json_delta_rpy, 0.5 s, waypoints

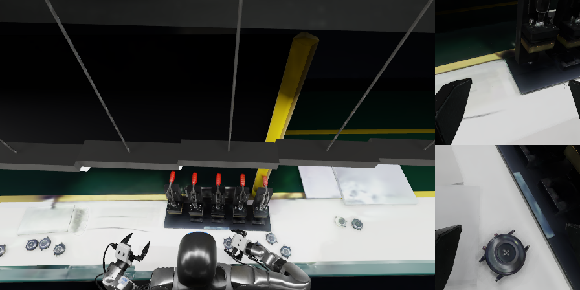R 171 -105 84, 41 74 -54, 91 -39 15, 82. L 159 273 171, 88 -38 -28, -39 -92 1, 82. Camera -84 -42 1213, 57 -1 -82, -1 -100 1

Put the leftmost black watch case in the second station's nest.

{"right": {"position": {"x": -28.7, "y": -37.7, "z": -10.1}, "rotation": {"roll": 3.3, "pitch": 7.8, "yaw": -16.6}}}
